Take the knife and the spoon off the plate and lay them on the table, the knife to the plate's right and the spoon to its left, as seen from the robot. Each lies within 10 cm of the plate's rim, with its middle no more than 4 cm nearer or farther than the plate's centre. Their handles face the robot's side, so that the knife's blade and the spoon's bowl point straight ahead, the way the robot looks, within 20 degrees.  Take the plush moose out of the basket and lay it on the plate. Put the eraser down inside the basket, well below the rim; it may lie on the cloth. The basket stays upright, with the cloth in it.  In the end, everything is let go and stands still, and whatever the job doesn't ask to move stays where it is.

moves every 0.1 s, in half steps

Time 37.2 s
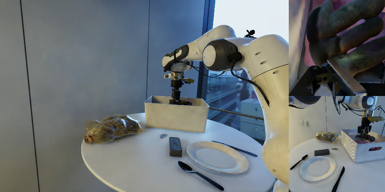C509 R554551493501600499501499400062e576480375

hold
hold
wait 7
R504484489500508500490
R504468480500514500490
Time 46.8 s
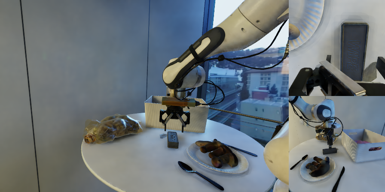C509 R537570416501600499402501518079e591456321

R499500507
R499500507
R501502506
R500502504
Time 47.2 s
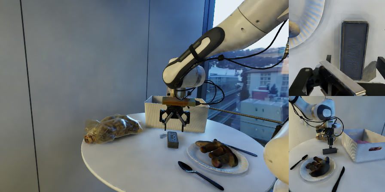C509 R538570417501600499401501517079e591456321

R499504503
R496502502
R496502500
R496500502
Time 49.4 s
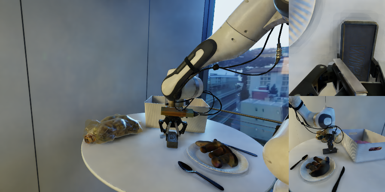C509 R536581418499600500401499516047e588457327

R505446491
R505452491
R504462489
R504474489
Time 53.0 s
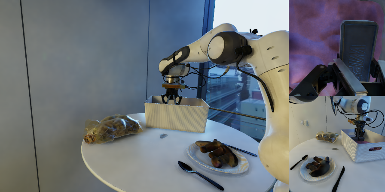C509 R546559485499600496403499523047e578477372

R507516514508500498490
R507510514508500498525
R507510514507500496525
R507508514507502496525
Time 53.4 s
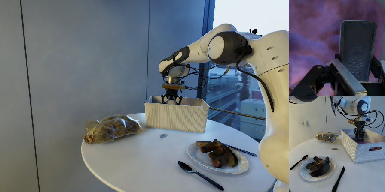C509 R546560485498600497403499522054e578477372

R507508514507502496519
R508508512505502497510
R508506507
R505504502
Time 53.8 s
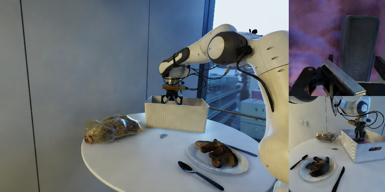C509 R547561487499600499403499522073e579477372

hold
hold
R497498499
R496498497
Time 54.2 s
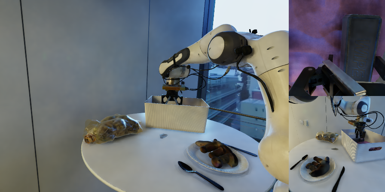C509 R547561487500600500403500523073e579477372

hold
hold
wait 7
R502478499
R502454499
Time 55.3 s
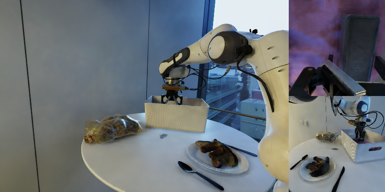C509 R547560487499600500403499523073e579476371

R505400487500500500507
R506352477499498498507
R509330469497498499511
R509328464497500499506
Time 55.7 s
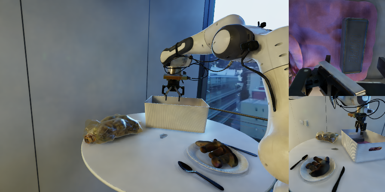C509 R548545485499600501403499523081e580473368

R506368472497500499507
R504410480
R501458493
R497488499
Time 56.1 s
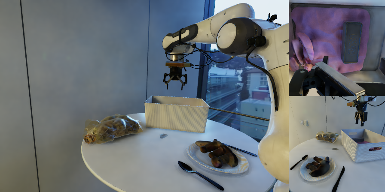C509 R549526481499600502403499523088e581470364

R497502504
R496504504
R496504504
R496504504
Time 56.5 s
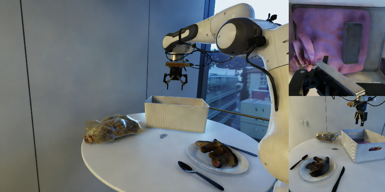C509 R549526480499600501403499523088e581470364

R495504507
R495500509
R495500507
R496498504
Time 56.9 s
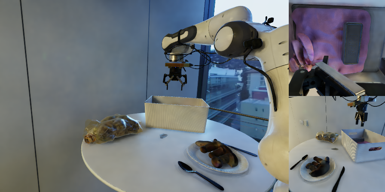C509 R549527481500600500403500523088e580472366

R498498501
hold
hold
hold
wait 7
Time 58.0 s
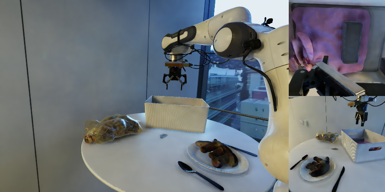C509 R549526481500600500403500523088e580472366

hold
hold
hold
hold
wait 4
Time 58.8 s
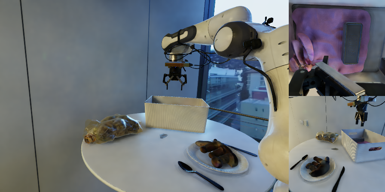C509 R549526481500600500403500523088e580472366

hold
hold
hold
hold
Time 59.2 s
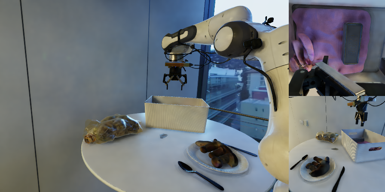C509 R549526481500600500403500523088e580472366

done
